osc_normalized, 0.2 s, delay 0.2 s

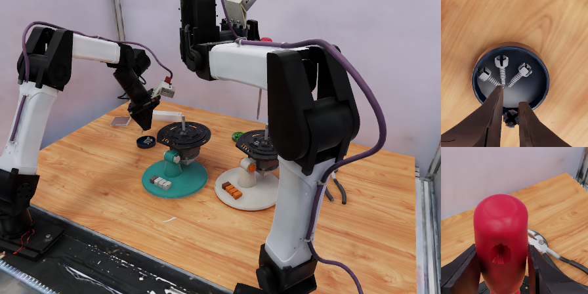R 364 -153 371, 81 -58 -1, -58 -81 0, 28. L 468 237 73, 20 -40 -89, -90 -43 -1, 10. Camera -369 -308 585, 81 28 -52, 33 -94 1

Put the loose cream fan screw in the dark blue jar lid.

[0.000, 0.000, 0.000, 0.000, 0.000, 0.000, 1.00, 0.000, 0.000, 0.000, 0.000, 0.000, 0.000, 0.89]
